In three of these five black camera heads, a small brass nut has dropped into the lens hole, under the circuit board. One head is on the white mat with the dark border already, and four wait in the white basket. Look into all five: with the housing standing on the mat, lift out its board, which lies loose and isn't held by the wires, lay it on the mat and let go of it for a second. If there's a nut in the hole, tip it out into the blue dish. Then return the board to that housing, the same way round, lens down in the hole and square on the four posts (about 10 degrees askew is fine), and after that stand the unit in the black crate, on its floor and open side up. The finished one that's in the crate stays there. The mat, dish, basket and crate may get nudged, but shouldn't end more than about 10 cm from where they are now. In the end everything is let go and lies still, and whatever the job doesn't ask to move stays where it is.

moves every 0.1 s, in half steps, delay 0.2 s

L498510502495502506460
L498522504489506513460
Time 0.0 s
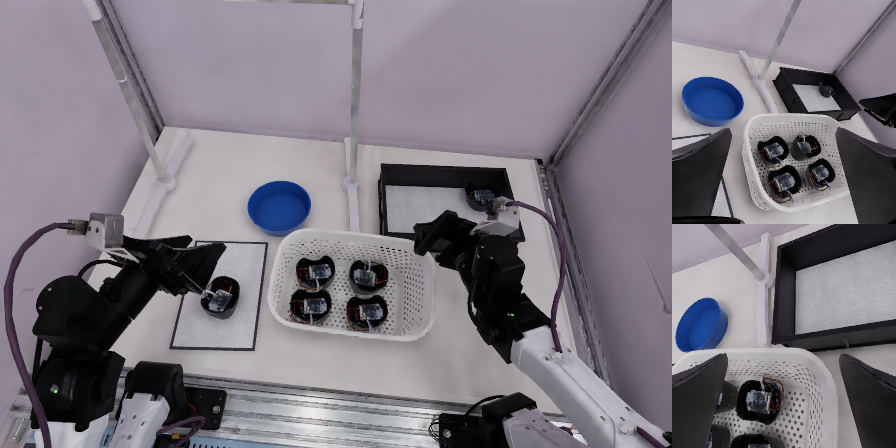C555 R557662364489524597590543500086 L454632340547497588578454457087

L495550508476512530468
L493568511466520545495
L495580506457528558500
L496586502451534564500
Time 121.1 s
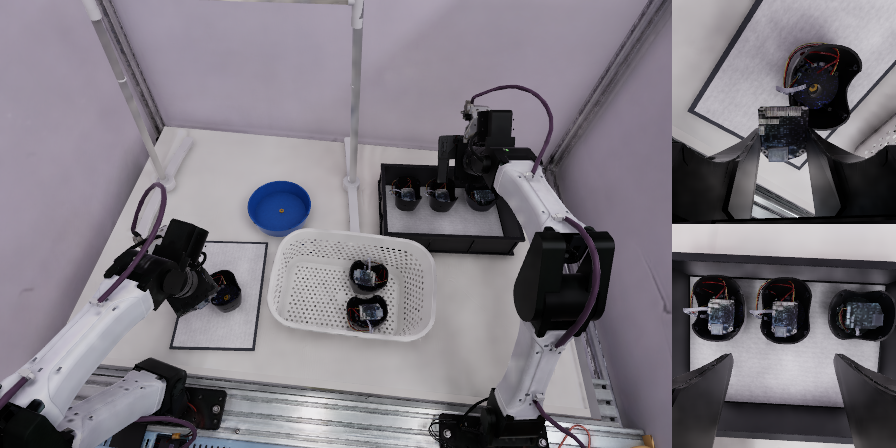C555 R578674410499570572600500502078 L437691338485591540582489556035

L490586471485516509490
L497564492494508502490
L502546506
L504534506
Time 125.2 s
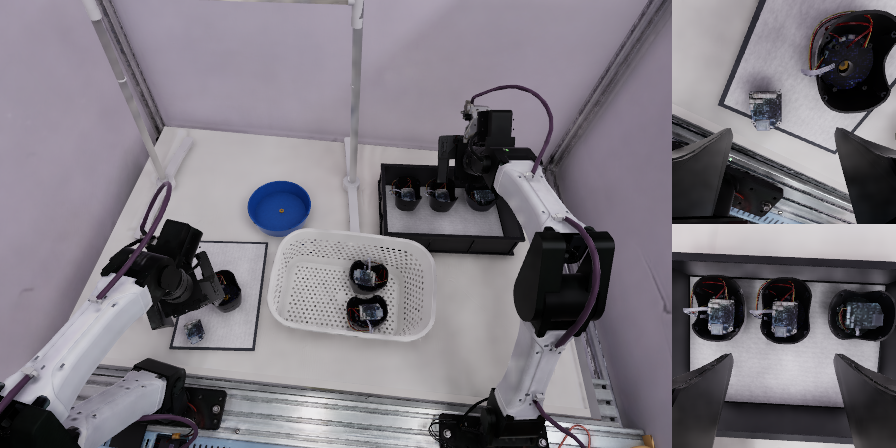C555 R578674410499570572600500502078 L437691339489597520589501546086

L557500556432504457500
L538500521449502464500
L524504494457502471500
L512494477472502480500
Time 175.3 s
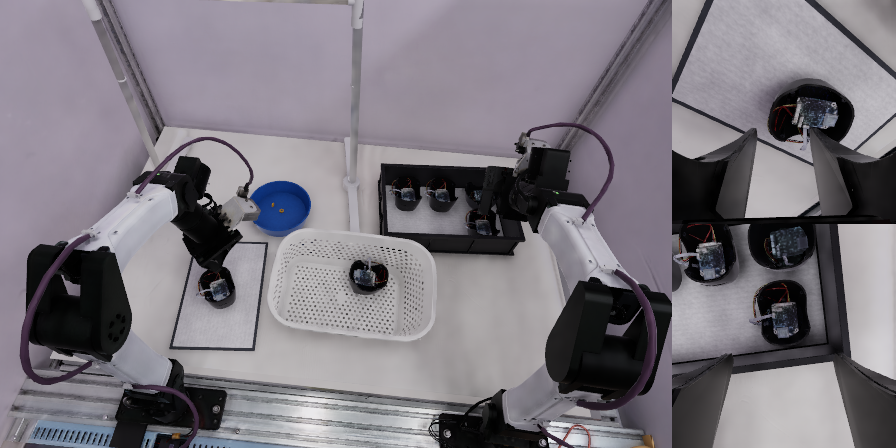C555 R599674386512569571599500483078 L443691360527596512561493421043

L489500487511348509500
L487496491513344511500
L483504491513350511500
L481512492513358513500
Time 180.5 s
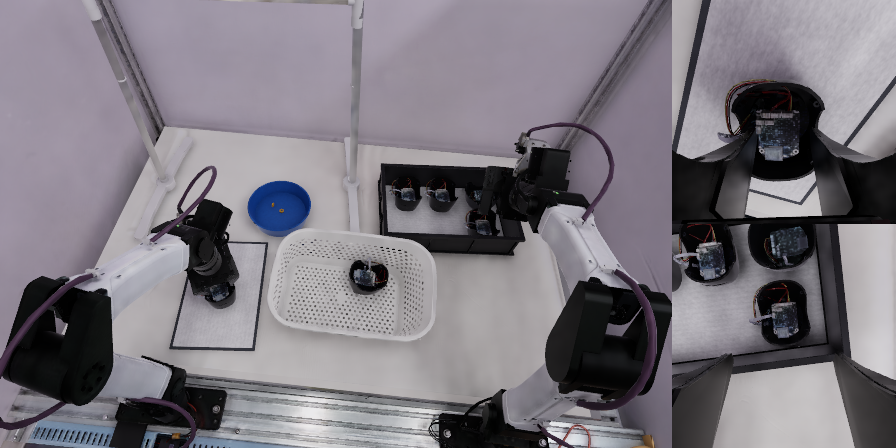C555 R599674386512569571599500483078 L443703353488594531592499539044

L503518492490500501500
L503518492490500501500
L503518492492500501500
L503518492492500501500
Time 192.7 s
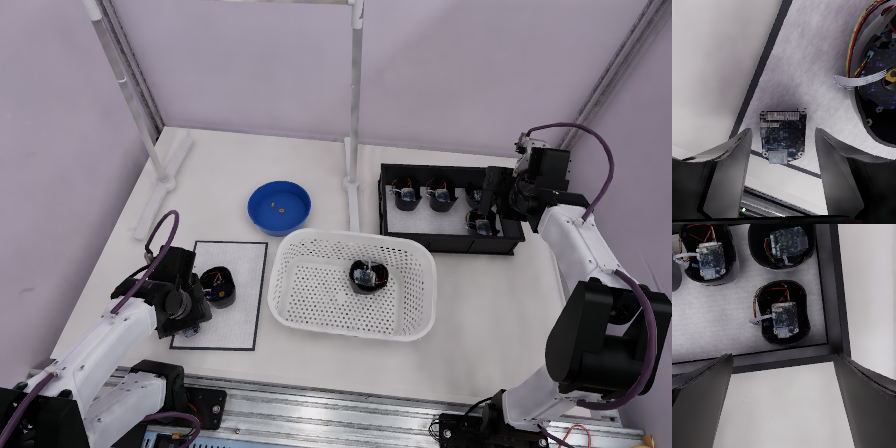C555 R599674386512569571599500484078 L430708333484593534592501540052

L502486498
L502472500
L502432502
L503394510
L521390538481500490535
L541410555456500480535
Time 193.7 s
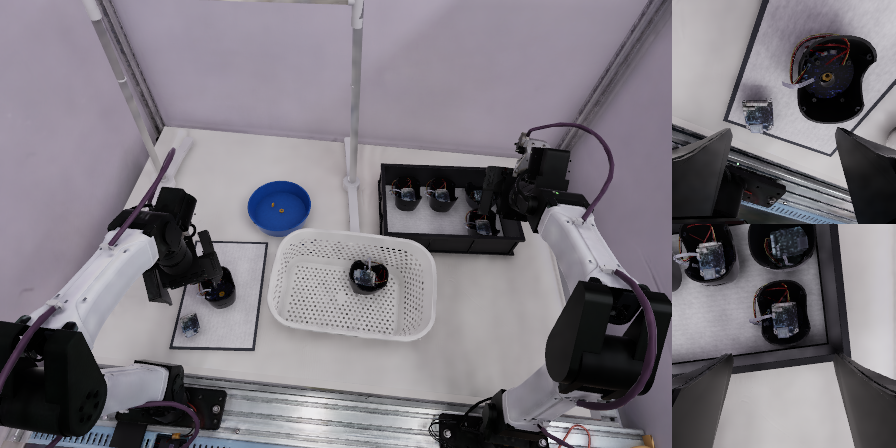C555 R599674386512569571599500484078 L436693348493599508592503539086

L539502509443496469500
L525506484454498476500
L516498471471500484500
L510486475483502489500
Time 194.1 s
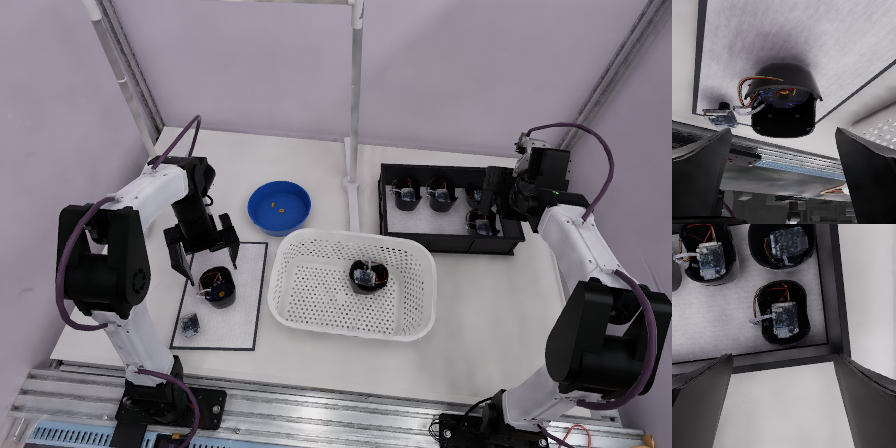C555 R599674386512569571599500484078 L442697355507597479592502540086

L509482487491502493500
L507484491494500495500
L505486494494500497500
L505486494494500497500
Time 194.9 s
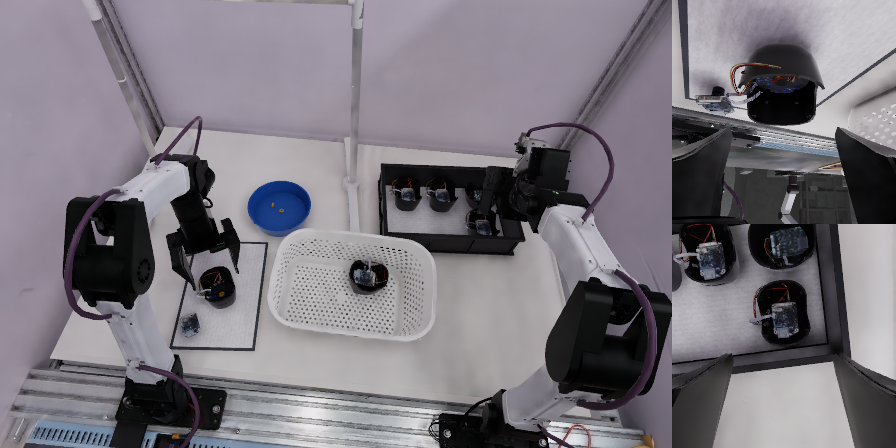C555 R599674386512569571599500484078 L443695352511595472592501540086

hold
hold
hold
hold
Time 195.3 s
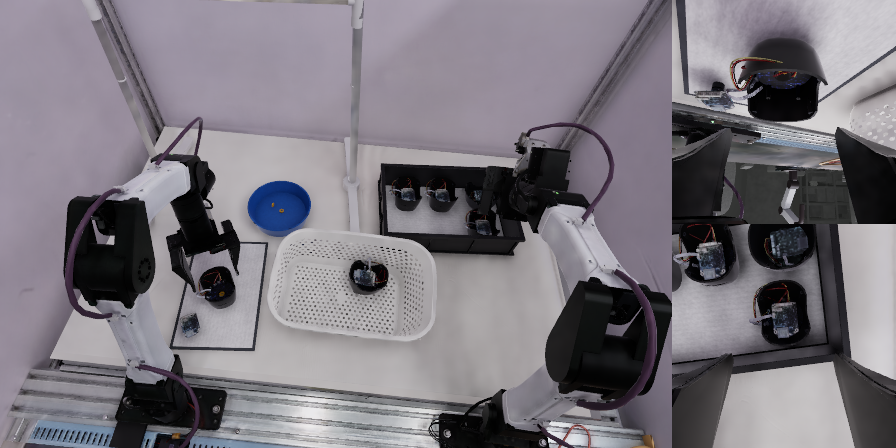C555 R599674386512569571599500484078 L443695352512595470592501540086

L500512500496500498500
L500522498492500495500
L502544498481500492500
L502558498475500488500
L502556500479500488500
L502544502485500489500
L502522506497500492500
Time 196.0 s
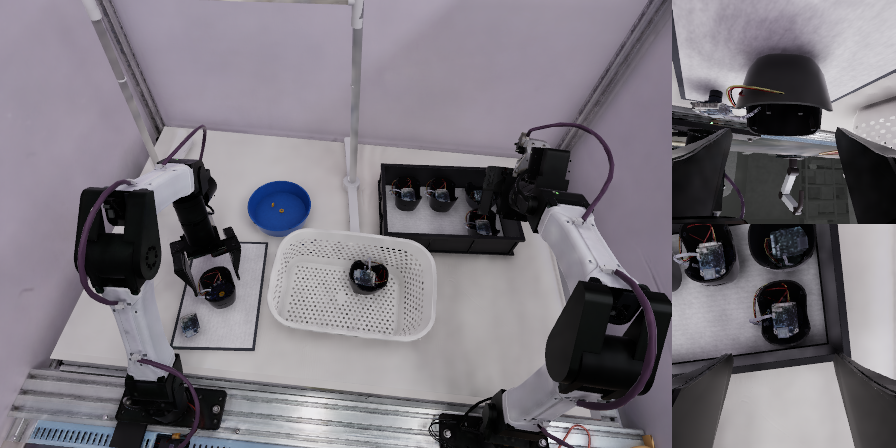C555 R599674386512569571599500484078 L443703351515589458592503540086

L503508510
L503504510
L503502508
L503504508
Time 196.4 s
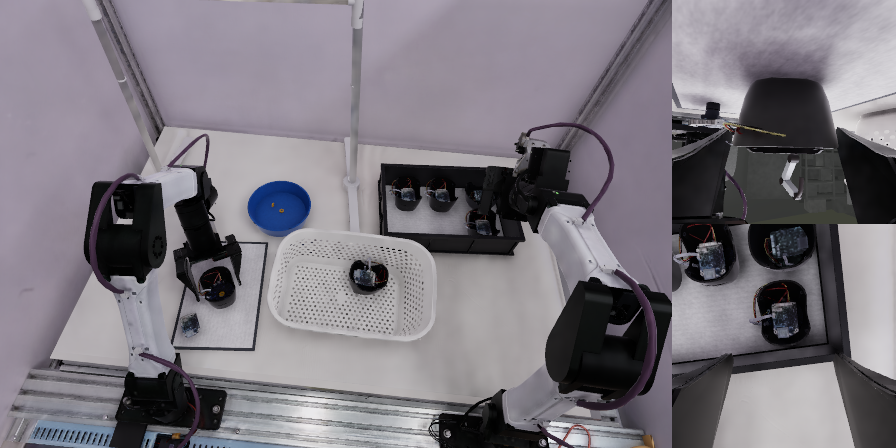C555 R599674386512569571599500484078 L443705350518587455592502539086

L501502508
L500502506
L500502504
hold
hold
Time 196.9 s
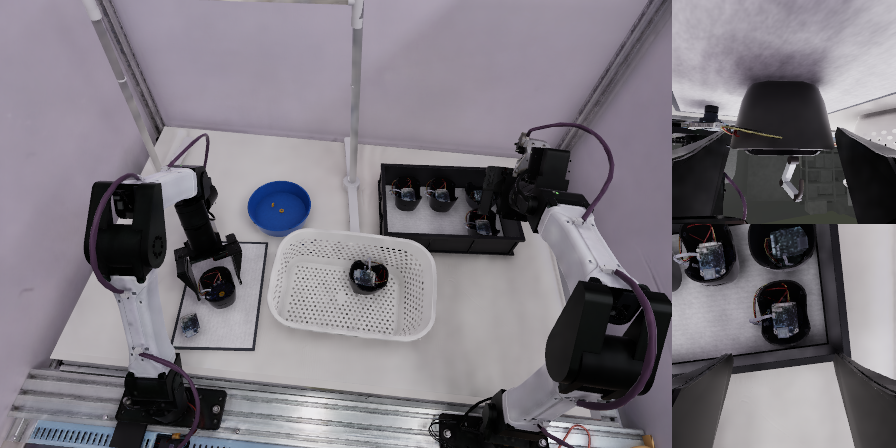C555 R599674386512569571599500484078 L444705351518588456592501539086

hold
hold
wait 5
L500498498500500500469
L500498498500500502469
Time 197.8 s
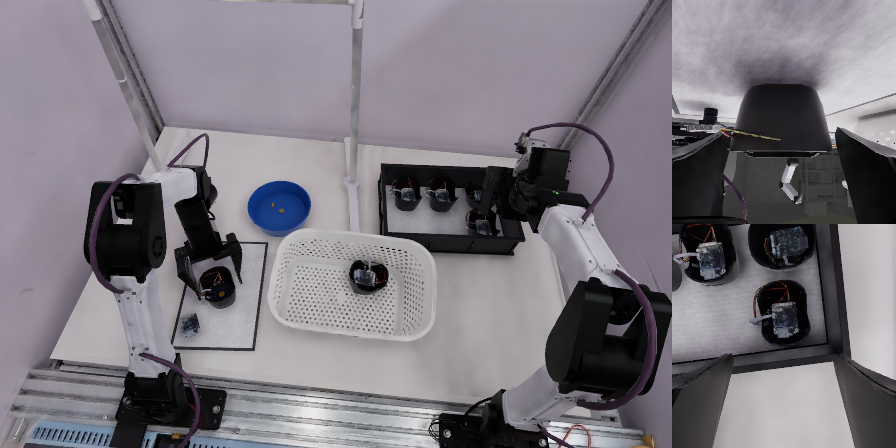C555 R599674386512569571599500484078 L444706351518588457592500540086

L500498498500500502478
L500498498500500500489
L500498498500500500489
L500498498500500500489
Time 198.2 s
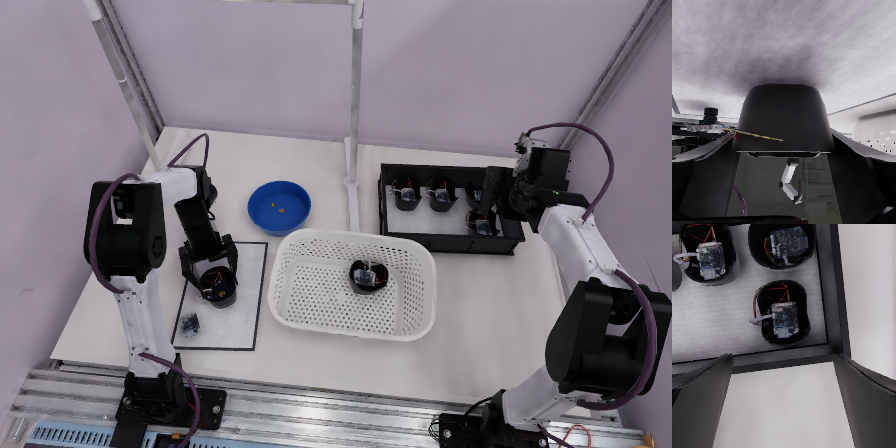C555 R599674386512569571599500484078 L444706351518588457592500540067

L500488498504500504490
L500476498511500507490
L500446502529502514490
L499422506544506520490
L508408521556522525490
L515410537562536527490
L520430551560550523490
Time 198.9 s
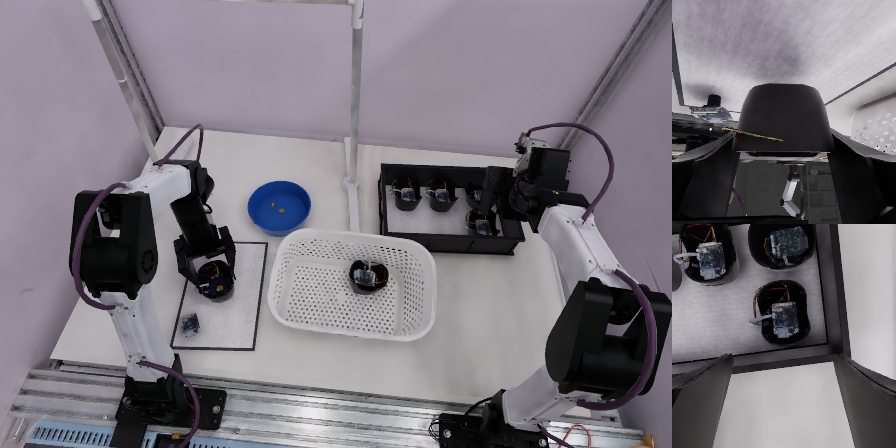C555 R599674386512569571599500484078 L444695353513596475593497537067

L522444568560558521490
L521446587563564515490
L524444596567568509490
L533440612572568502490
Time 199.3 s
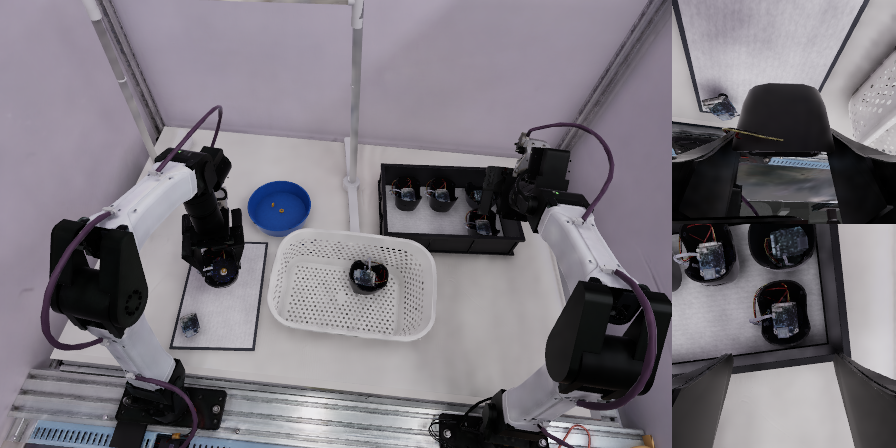C555 R599674386512569571599500484078 L448686356503600496599497515067

L542438625576566496490
L561442650584558491490
L576446668589552485490
L587458677587536481490
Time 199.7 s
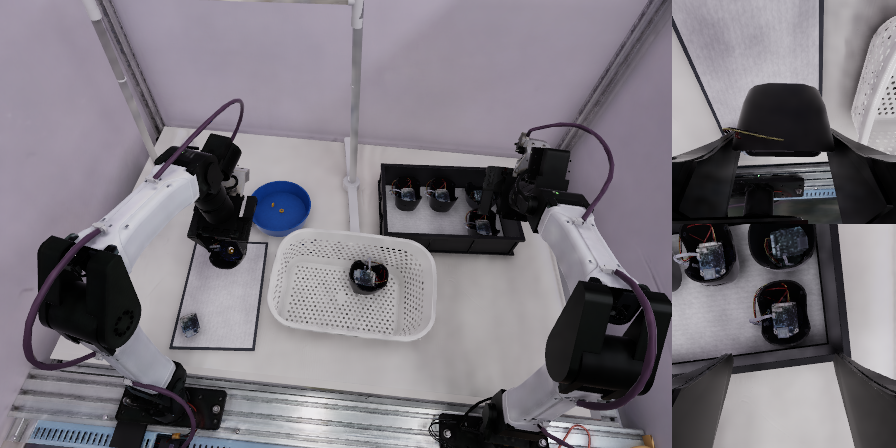C555 R599674386512569571599500484078 L453679367508597524598497479067

L593468677581524479490
L594480671574514478490
L596490671568508478490
L592498663570506476490
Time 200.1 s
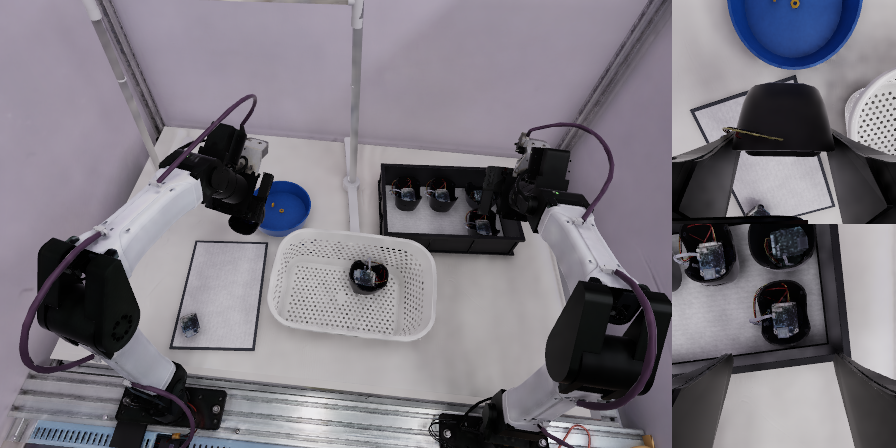C555 R599674386512569571599500484078 L463675388520582554594500466067

L589496657574504474490
L571490629586502469490
L559480605595500464490
L542470577591500464490
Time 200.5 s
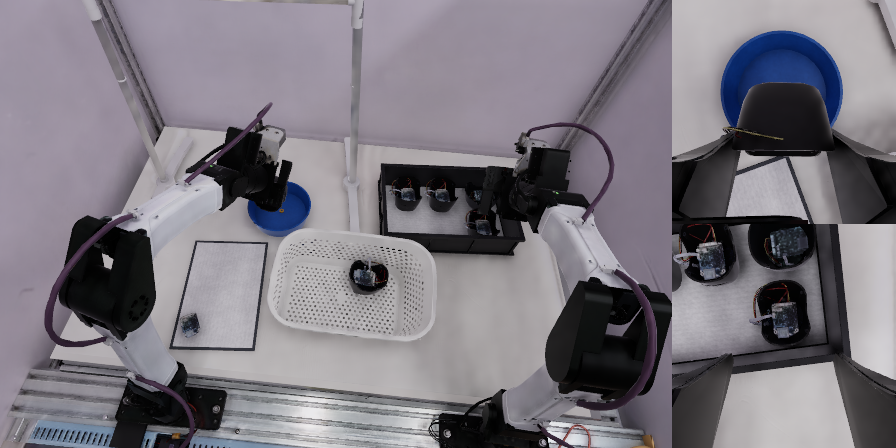C555 R599674386512569571599500484078 L473681405528565571593500463067

L536454565590500466490
L531444558586500467490
L528442548582500469490
L525444540576500472490
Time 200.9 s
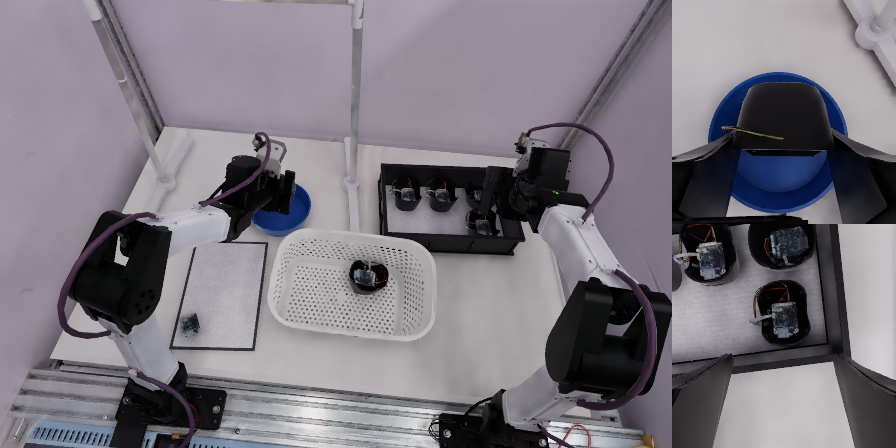C555 R599674386512569571599500484078 L475687410533540585593500464067

L521444534574500472490
L518448527570502474490
L516454519566502474490
L513456513558502479490
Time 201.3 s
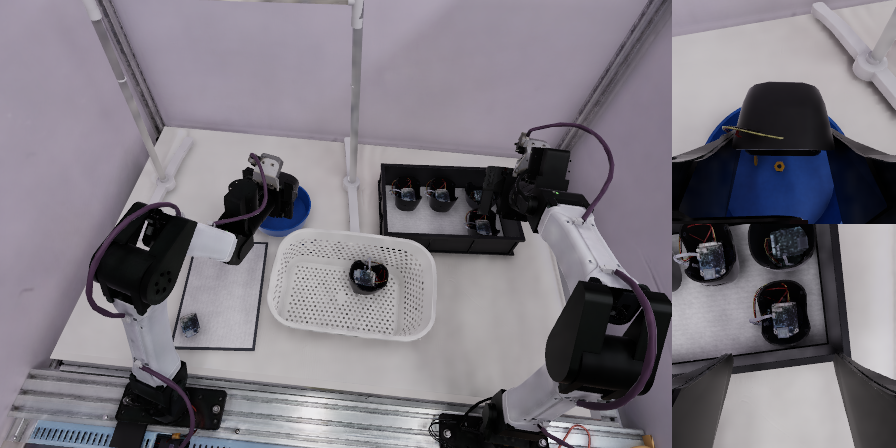C555 R599674386512569571599500484078 L476689413535520591593500464067

L511454509553500482490
L508446505543500484490
L506444503535500487490
L506448501529500490490
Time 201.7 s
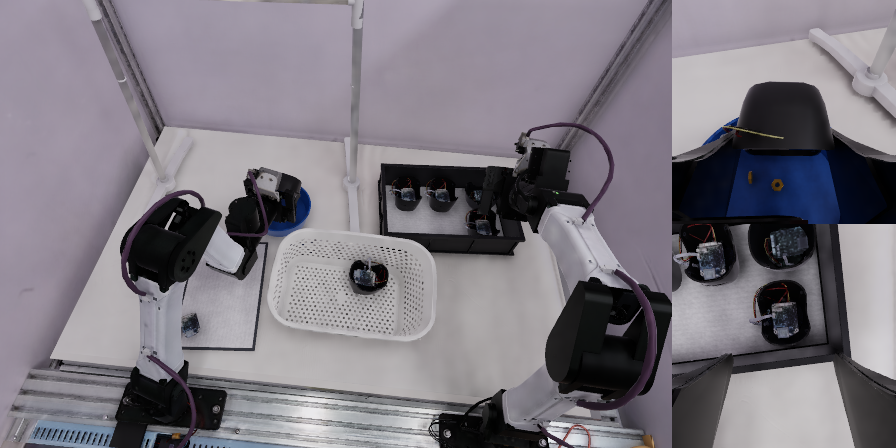C555 R599674386512569571599500484078 L477691415536503593593500464067

L506458500523500492490
L506468500520502494490
L506474500516502495490
L506478498514502495490
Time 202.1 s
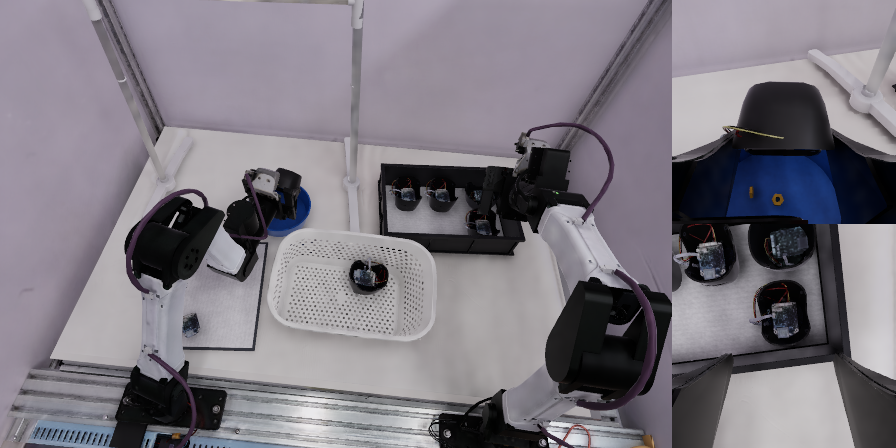C555 R599674386512569571599500484078 L478687415536495593593500464067

L504478498514500495490
L504478498512500495490
L504480498510500497490
L502484500506500498490
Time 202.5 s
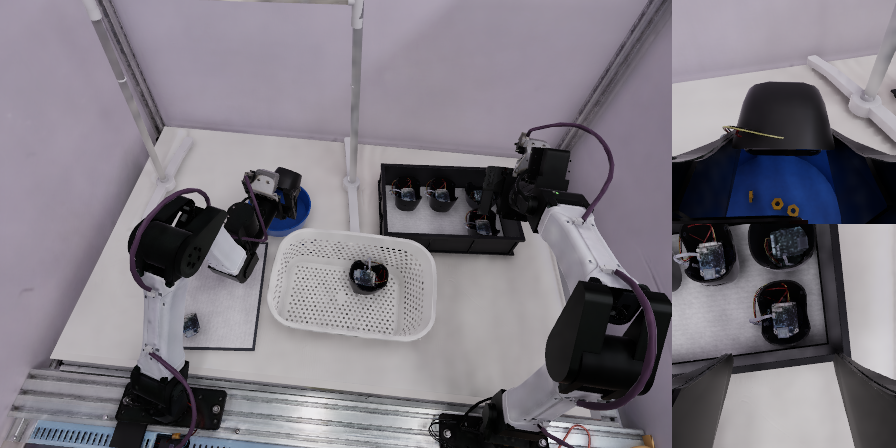C555 R599674386512569571599500484078 L478686415536491593593500464067

L498488500
L498490500
L498492500
L498494500
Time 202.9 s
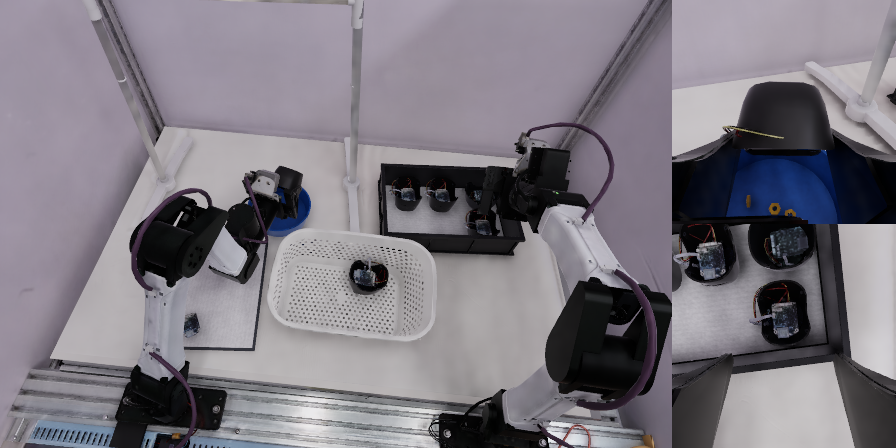C555 R599674386512569571599500484078 L479685415537489592593500463067

L498494500
L498494500
L498494500
L498494500
L498494500
L498494500
L498494500
L498492500
L496492498494500502490
L496490494484500505490
L489486483463500515490
L484486475440498523490
L477500462418496531490
L472532450401492538490
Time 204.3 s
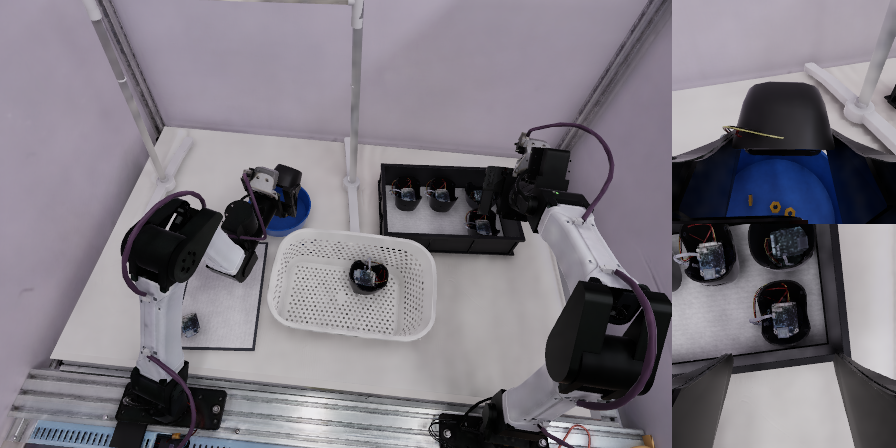C555 R599674386512569571599500484078 L478678414537494593593500463067

L465568437385484540490
L455586415371476543490
L440582385367464539490
L428564357366452533490
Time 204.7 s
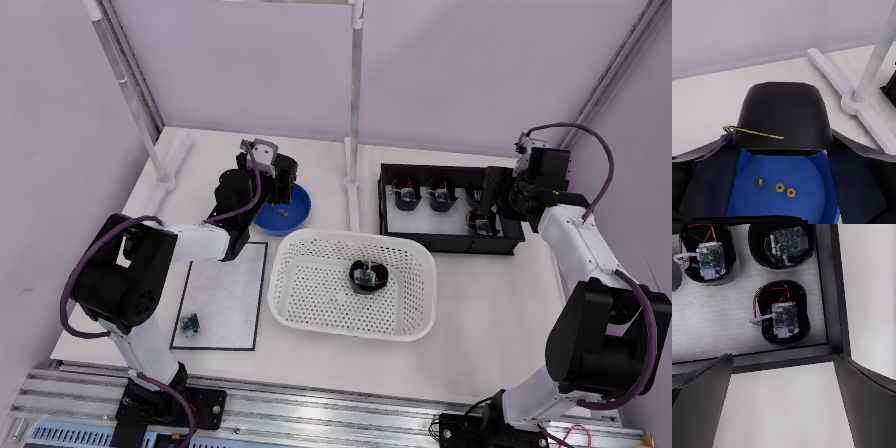C555 R599674386512569571599500484078 L476675412534521592594500466067

L414548337368440529490
L401542318366432525490
L391542302363426519490
L384540291361422516490
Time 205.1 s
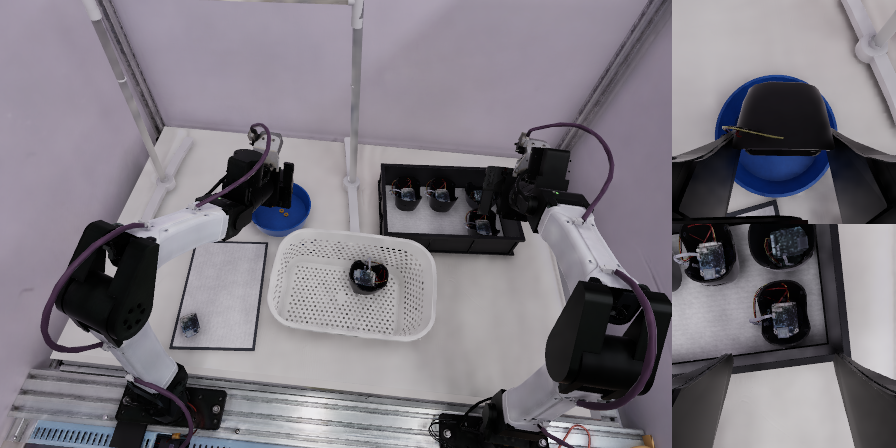C555 R599674386512569571599500484078 L473679404521555581597496478067

L384536281360420510490
L383530277362418503490
L383536275361422497490
L387544275359426492490
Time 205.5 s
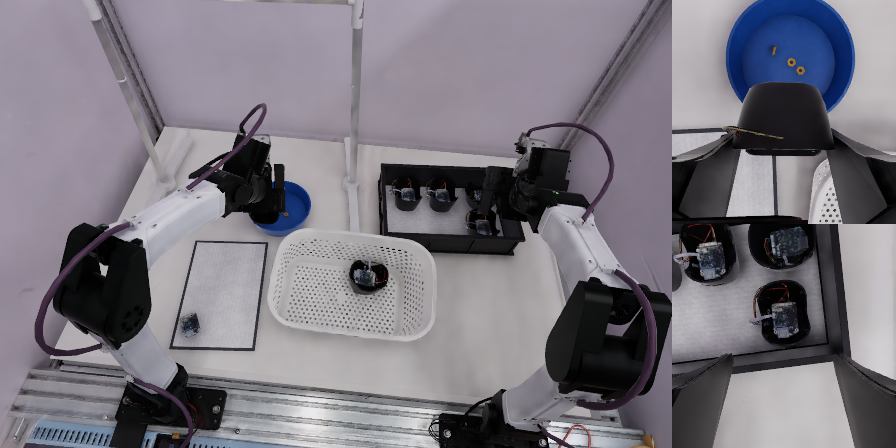C555 R599674386512569571599500484078 L466681392507579561600492499067

L403556277360442483490
L426556289366460477490
L453556319381480474490
L473558340393492471490
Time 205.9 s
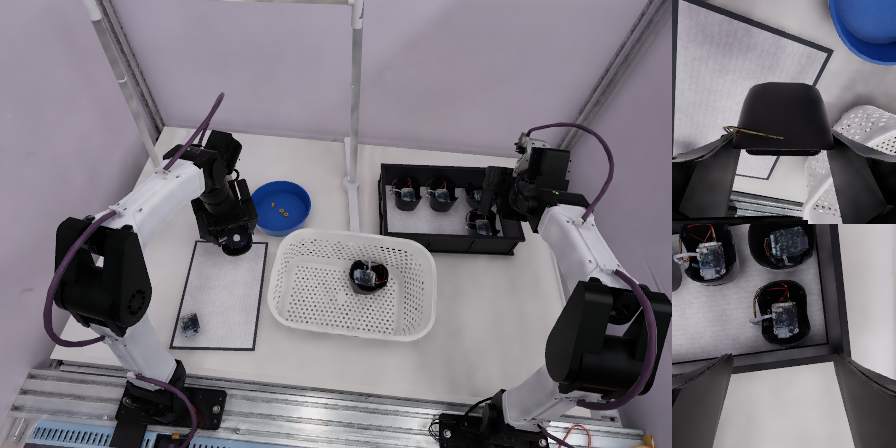C555 R599674386512569571599500484078 L449688370502599512592494538067

L489550364412500475490
L499532386428504480490
L504502407447504486490
L503484419457502492490
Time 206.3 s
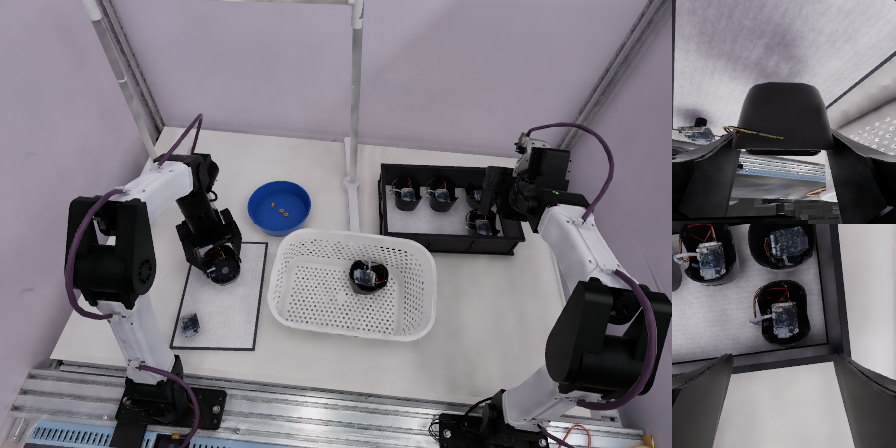C555 R599674386512569571599500484078 L445701361513598483590496544067

L502476424459502493490
L500476424461502495490
L498476424462502497490
L498478424460500497490
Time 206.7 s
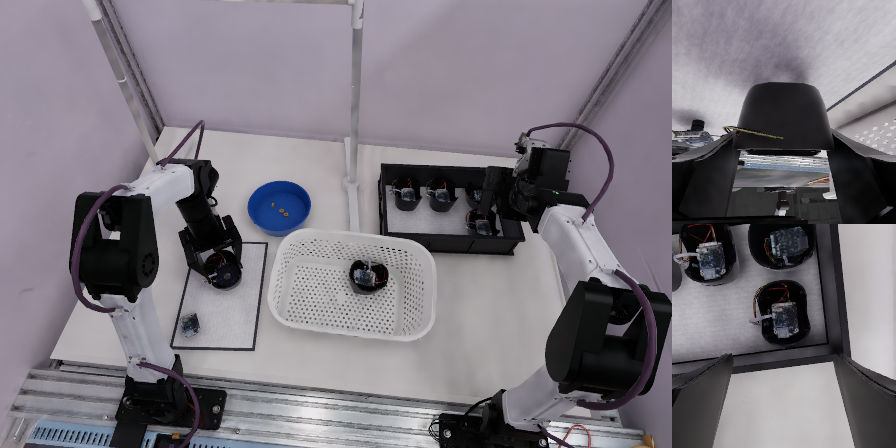C555 R599674386512569571599500484078 L446701360515597481590494543067

L496478424460500499490
L496478428462500499490
L495478434468500501490
L495476444472500500490
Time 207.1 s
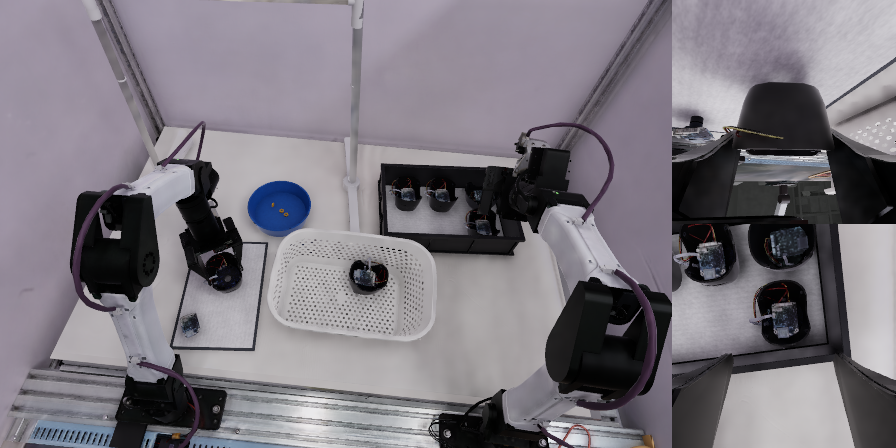C555 R599674386512569571599500484078 L446701357517596476590495543067

L494478452476500502490
L495480462482500501490
L496484472486500501490
L498488480490500501490
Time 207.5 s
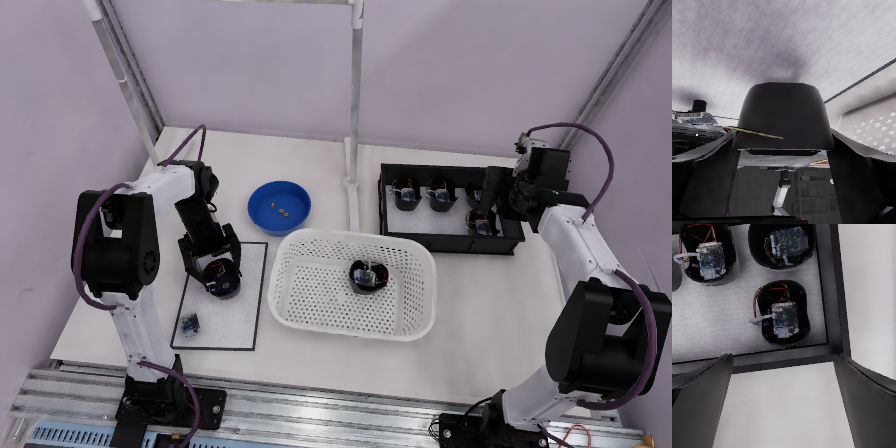C555 R599674386512569571599500484078 L446700353517593468590498543067

L499492488
L500496494
hold
hold
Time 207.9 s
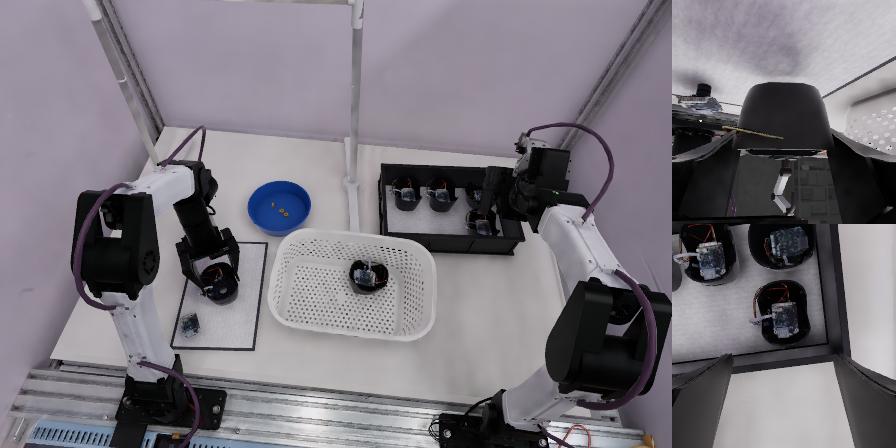C555 R599674386512569571599500484078 L446698350516592464590501543067

L500500504
L500500504
L500500504
L500500504
L500500504
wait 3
L500510504498500498490
L500518504494500497490
L500530504490500495490
L500540504485500493490
L503538508489500493490
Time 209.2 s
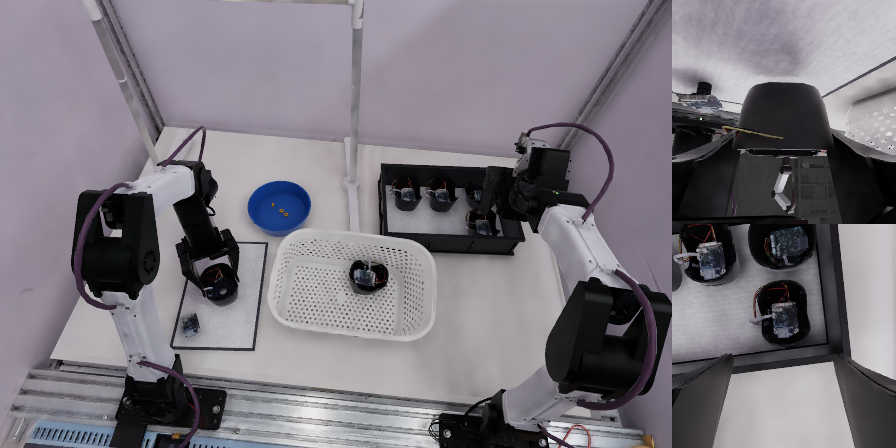C555 R599674386512569571599500484078 L446700349517591461590501543067

L503530510498500494490
L503518514
L503510514
L501508510
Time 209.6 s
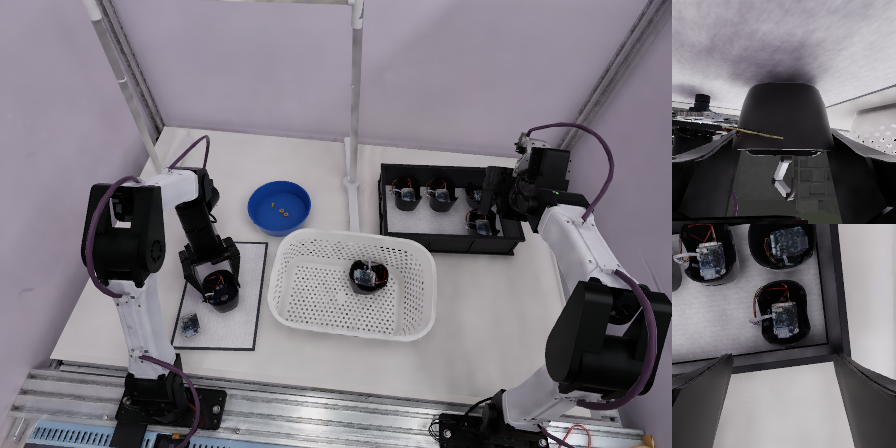C555 R599674386512569571599500484078 L446704349519588456590502543067

L501506508
L500506506
L500506506
L500506506
L500504504
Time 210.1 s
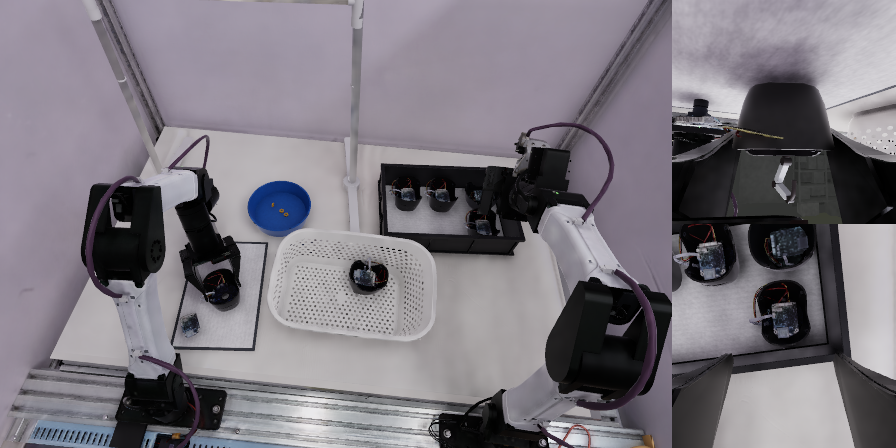C555 R599674386512569571599500484078 L446705350519588457590501543067

L500504502
hold
hold
L500498502500500500518
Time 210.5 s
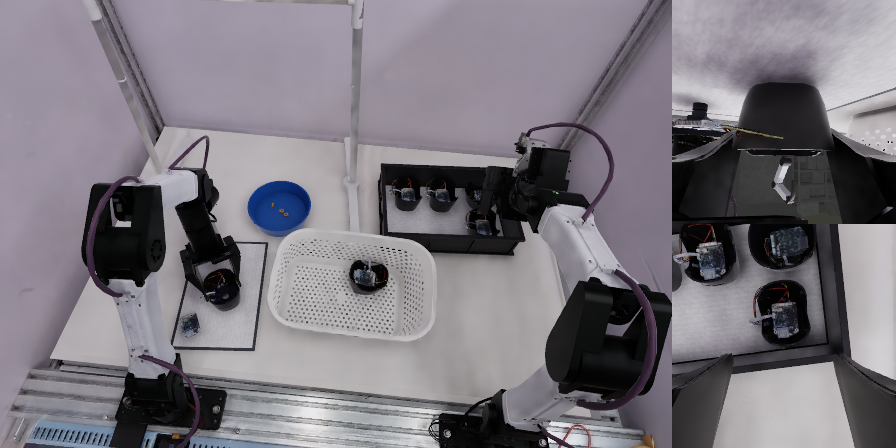C555 R599674386512569571599500484078 L446705350520588457590500543067

L500498502500500500518
L500498502500500500516
hold
hold
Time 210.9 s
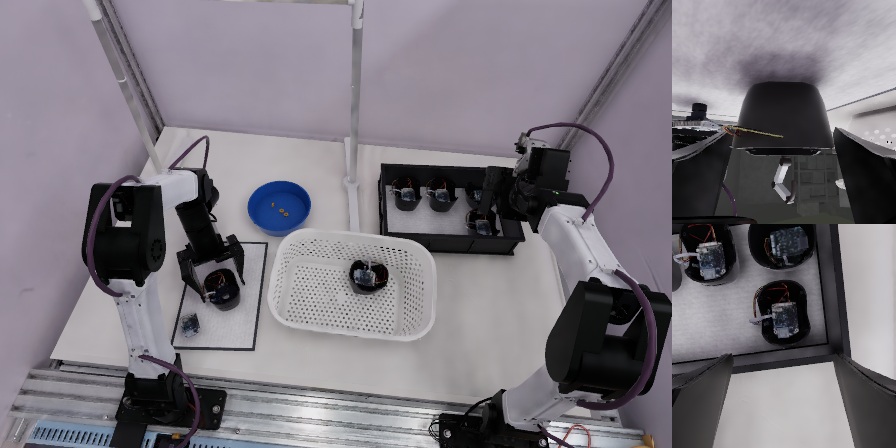C555 R599674386512569571599500484078 L446705350520588458590500543084

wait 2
L500488498502500504500
L500478498506500505500
L500456498517500511500
L496434500527500516500
L494410499546500524500
